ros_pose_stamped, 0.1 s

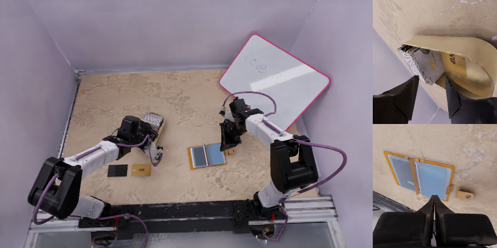R 259 -182 50, 6 38 -92, 11 -92 -37, 0. L 353 152 62, 50 -39 -77, -55 55 -63, 50. Camera -86 -27 938, 47 0 -88, -4 -100 -2
right_pose: {position: {x: 0.2589, y: -0.1818, z: 0.0505}, orientation: {x: -0.979, y: -0.046, z: -0.042, w: 0.193}}
right_gripper: {position: 0.0000}
left_pose: {position: {x: 0.3534, y: 0.1521, z: 0.0617}, orientation: {x: -0.374, y: 0.865, z: -0.296, w: 0.160}}
left_gripper: {position: 0.0500}

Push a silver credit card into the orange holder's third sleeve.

left_pose: {position: {x: 0.3526, y: 0.1533, z: 0.0566}, orientation: {x: -0.376, y: 0.863, z: -0.295, w: 0.162}}
left_gripper: {position: 0.0497}
